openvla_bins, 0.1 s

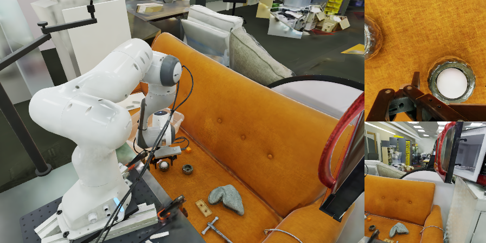R -103 252 1297, 0 86 52, -96 15 -24, 87. Camera 1030, 0 -78 -63

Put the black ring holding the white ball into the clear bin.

128 128 128 128 128 128 254
